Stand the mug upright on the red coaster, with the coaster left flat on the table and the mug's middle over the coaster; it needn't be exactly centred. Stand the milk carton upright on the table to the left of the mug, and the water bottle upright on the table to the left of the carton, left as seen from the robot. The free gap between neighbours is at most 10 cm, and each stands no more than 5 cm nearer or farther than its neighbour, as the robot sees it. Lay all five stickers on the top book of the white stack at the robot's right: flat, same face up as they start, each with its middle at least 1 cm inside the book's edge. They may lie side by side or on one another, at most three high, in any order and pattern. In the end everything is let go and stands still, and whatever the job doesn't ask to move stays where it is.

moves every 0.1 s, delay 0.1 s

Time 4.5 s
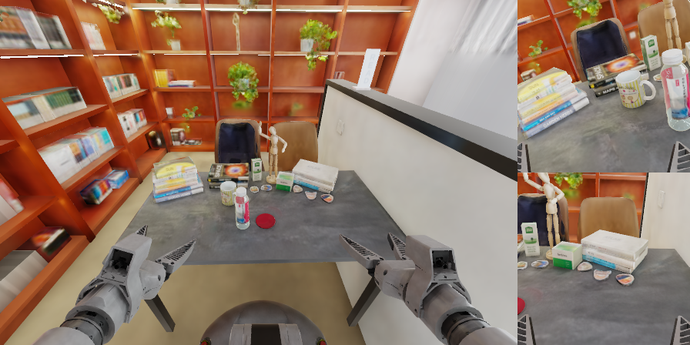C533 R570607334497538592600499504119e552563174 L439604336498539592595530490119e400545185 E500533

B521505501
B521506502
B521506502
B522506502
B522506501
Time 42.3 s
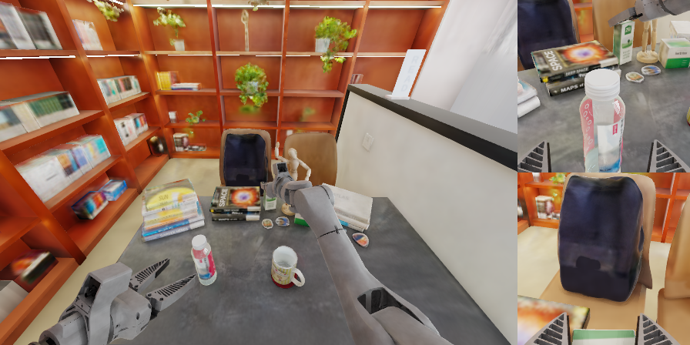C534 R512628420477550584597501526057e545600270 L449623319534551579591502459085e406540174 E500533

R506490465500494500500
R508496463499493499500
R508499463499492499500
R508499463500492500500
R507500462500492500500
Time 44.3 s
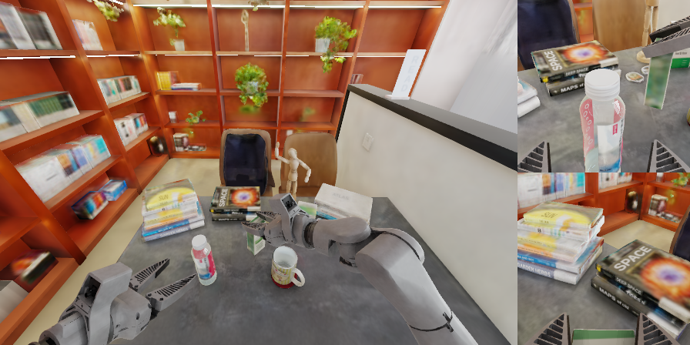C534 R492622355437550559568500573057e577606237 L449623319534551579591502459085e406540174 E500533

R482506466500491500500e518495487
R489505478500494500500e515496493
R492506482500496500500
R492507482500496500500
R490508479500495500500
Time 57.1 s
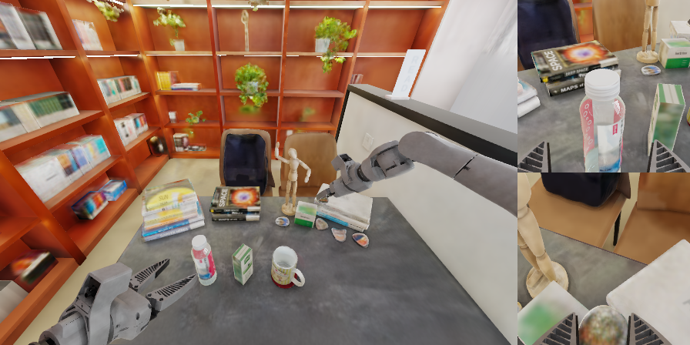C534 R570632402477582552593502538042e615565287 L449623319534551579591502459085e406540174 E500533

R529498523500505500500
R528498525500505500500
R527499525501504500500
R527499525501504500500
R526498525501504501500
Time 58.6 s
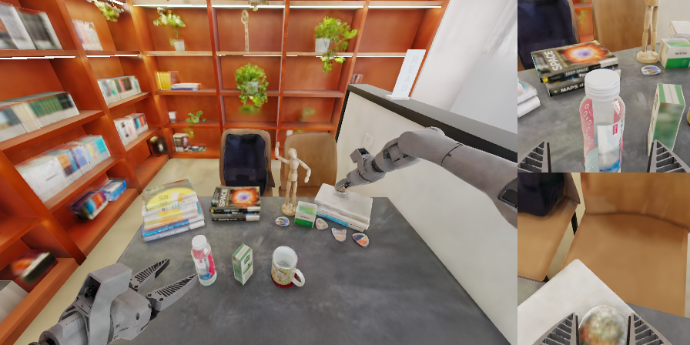C534 R595636423484582555597501525042e608562297 L449623319534551579591502459085e406540174 E500533

R501505502
R501506502
R502506502
R502506501
R501503501
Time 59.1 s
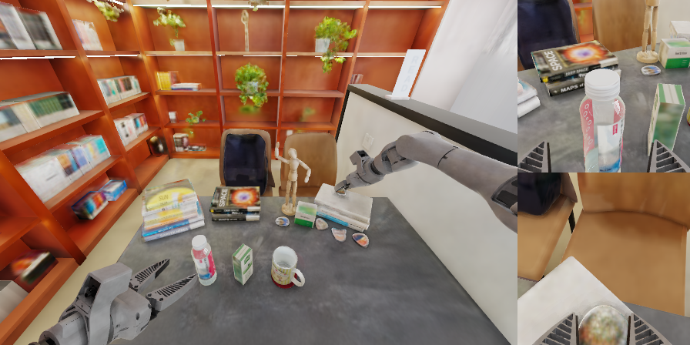C534 R596639424485582555597501525042e607563298 L449623319534551579591502459085e406540174 E500533

hold
hold
hold
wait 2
R500500500500500500539
R500500500500500500539
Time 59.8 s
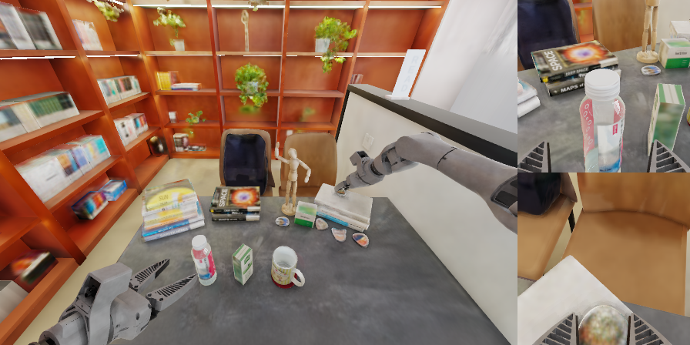C534 R596640424485582555597501525057e606563298 L449623319534551579591502459085e406540174 E500533

R500500500500500500523
hold
hold
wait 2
R502491491
R503482482500501500500
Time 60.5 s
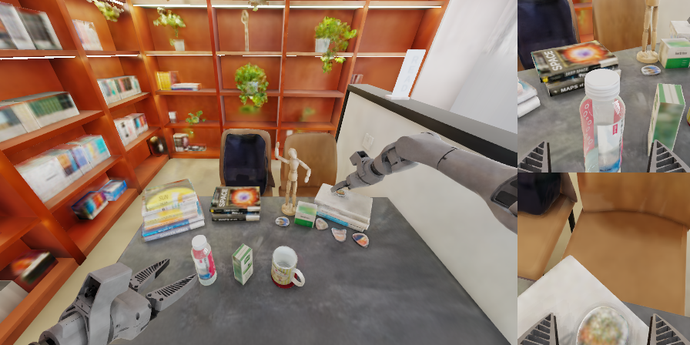C534 R595638423485582556597501525079e608563296 L449623319534551579591502459085e406540174 E500533

R507485472499503500500
R508494465498504500500
R508500462497504499500
R508503462497503499500
R507503462497503499500
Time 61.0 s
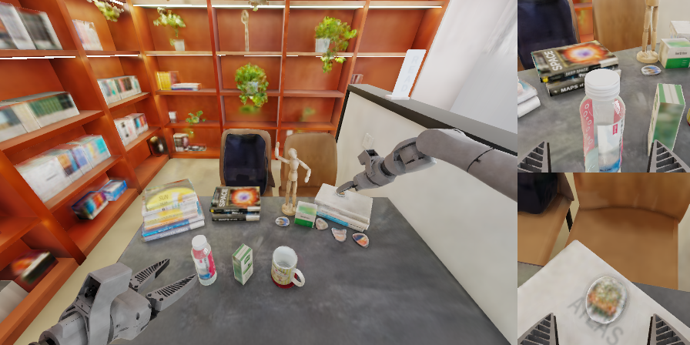C534 R597632409487582555598502519079e618562286 L449623319534551579591502459085e406540174 E500533

R508503462498504499500
R506504462498504499500
R506506462498504499500
R506506463498504499500
R506506463498504499500e511497471
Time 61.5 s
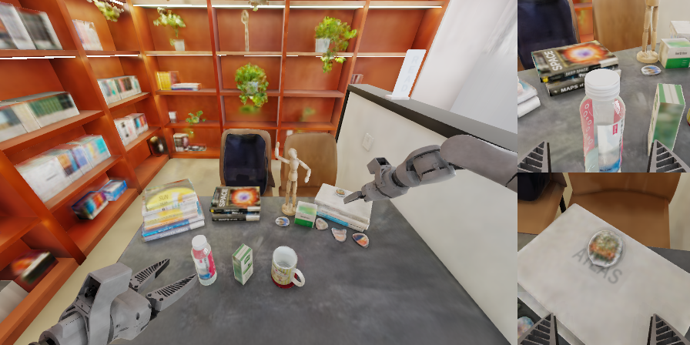C534 R599633394491584554599502513079e625560273 L449623319534551579591502459085e406540174 E500533

R505508463497504499500e509498472
R502522456495504500500
R503520461497504500500
R506517465498504499500
R504513476498502499500e503499484
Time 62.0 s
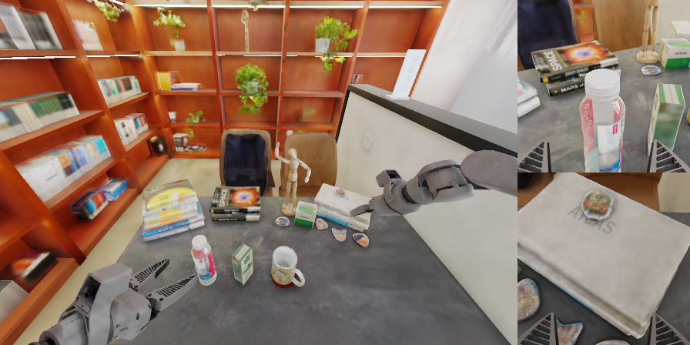C534 R601637377495585553600503505079e631555259 L449623319534551579591502459085e406540174 E500533

R504514479497502499500e500504486
R501524471496502500500
R501518475497502500500
R500515481
R499513484e497514490
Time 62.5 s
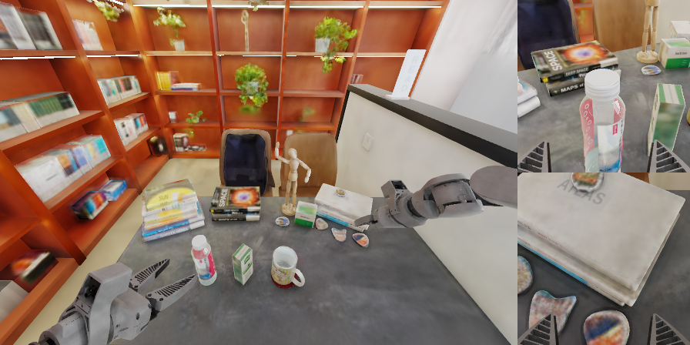C534 R602641370497586552600502502079e632552253 L449623319534551579591502459085e406540174 E500533

R500507489499502500500e495519489
R499514482497502500500
R498510486
R499506491e493521491
R500506492e491528491
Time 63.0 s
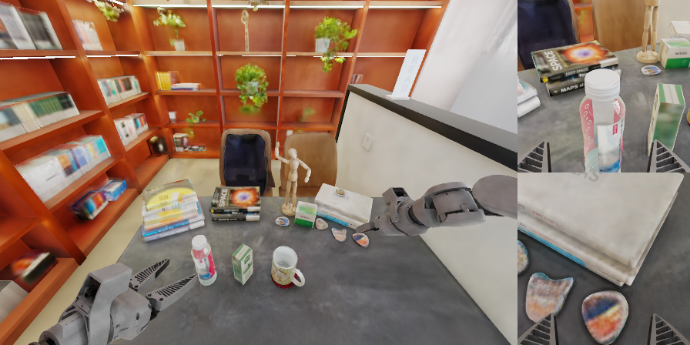C534 R603643366499586551600501500079e631558250 L449623319534551579591502459085e406540174 E500533

R497506492499501501500
R499503494
R499503494e492518494
R499503495e492517496
R497501498
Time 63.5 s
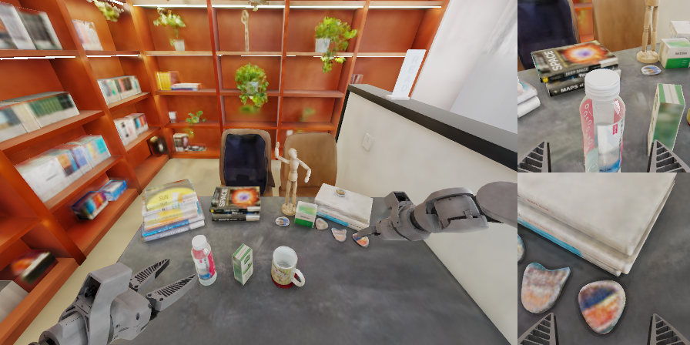C534 R603647362499587549600502499079e628566247 L449623319534551579591502459085e406540174 E500533

R500497502
R501497502
R501497502
R501497502
R501497501
hold
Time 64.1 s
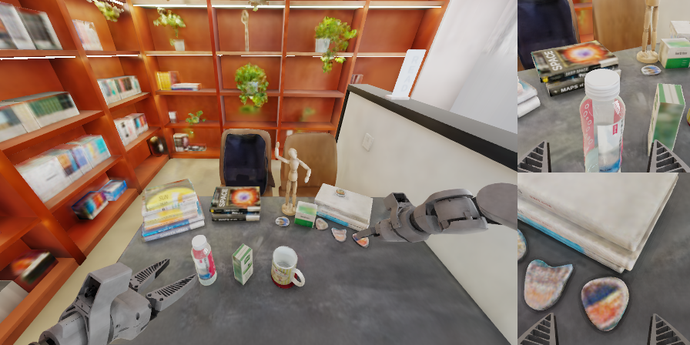C534 R603646362499587550600502499079e627568246 L449623319534551579591502459085e406540174 E500533

hold
hold
hold
R500513507502501500500
R500522514505501500500
R498520518506500501500
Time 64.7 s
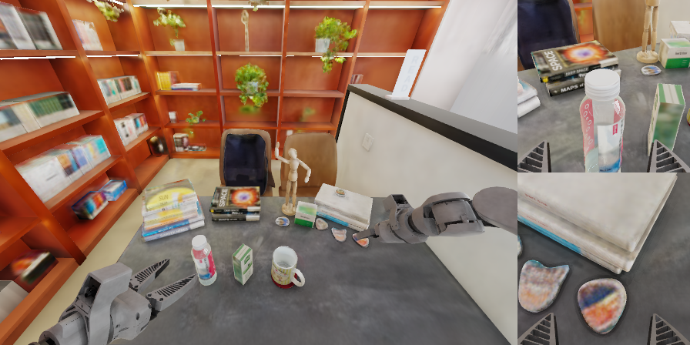C534 R603650365500585552600500499079e626570246 L449623319534551579591502459085e406540174 E500533

R499513514504500502500e490517499
R500509512503501501500e490515502
R499509511
R498508510
R500504511502500501500
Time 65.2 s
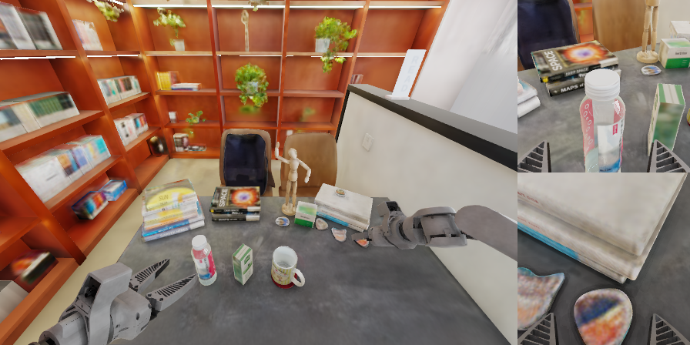C534 R603657369500583555600501499079e623576246 L449623319534551579591502459085e406540174 E500533

R499503509
R499504506
R499503507
R500502507
R500502507
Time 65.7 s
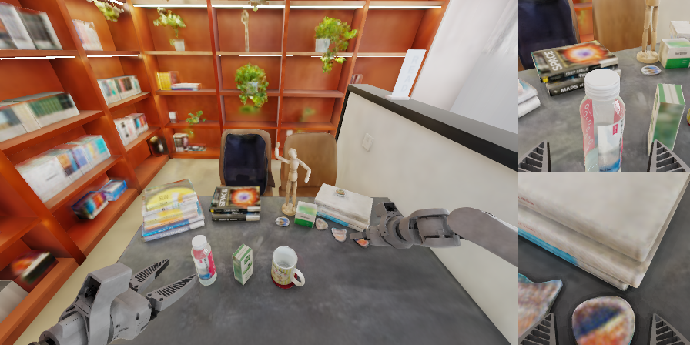C534 R603659372500583556600501499079e621578247 L449623319534551579591502459085e406540174 E500533

R500503506
R499501505
R499499503
R499499502
hold
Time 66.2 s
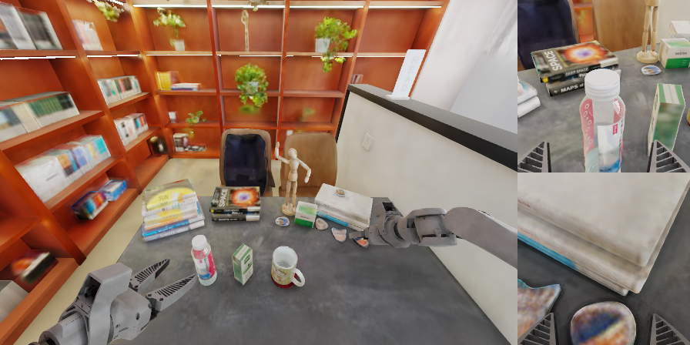C534 R603660373500582557600501499079e621579249 L449623319534551579591502459085e406540174 E500533

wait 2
R500501502501500500495
R500502501501500500495
R500503500500500500494
R499505498500500500494
R499503499500500500494
R499502499500500501494
